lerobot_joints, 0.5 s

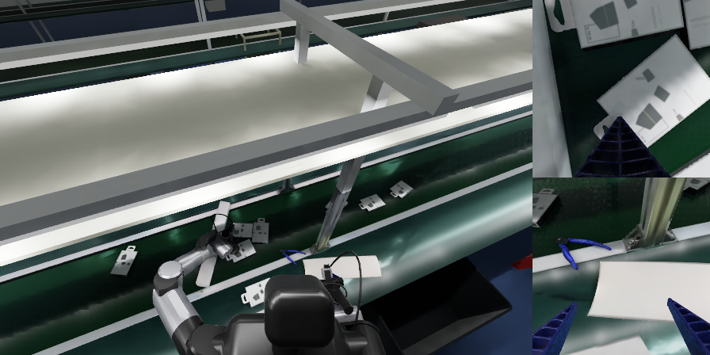R joints 25 -12 8 -135 -12 48 -93, 336 -216 88, 80 12 -59, 14 -99 -2, 103. L joints -67 57 -77 -79 70 49 56, 492 239 47, 34 -8 -94, -22 -98 0, 0. Camera -50 38 1284, 65 0 -76, -2 -100 -2
{"right_j1.pos": 24.9, "right_j2.pos": -11.7, "right_j3.pos": 7.7, "right_j4.pos": -134.7, "right_j5.pos": -12.0, "right_j6.pos": 48.0, "right_j7.pos": -92.9, "right_grip.pos": 100, "left_j1.pos": -66.8, "left_j2.pos": 57.0, "left_j3.pos": -77.4, "left_j4.pos": -78.8, "left_j5.pos": 70.1, "left_j6.pos": 49.0, "left_j7.pos": 55.7, "left_grip.pos": 0}

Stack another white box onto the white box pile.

{"right_j1.pos": 24.9, "right_j2.pos": -11.7, "right_j3.pos": 7.7, "right_j4.pos": -134.7, "right_j5.pos": -12.0, "right_j6.pos": 48.0, "right_j7.pos": -92.9, "right_grip.pos": 100, "left_j1.pos": -68.7, "left_j2.pos": 52.9, "left_j3.pos": -76.3, "left_j4.pos": -69.9, "left_j5.pos": 82.3, "left_j6.pos": 51.0, "left_j7.pos": 87.5, "left_grip.pos": 0}
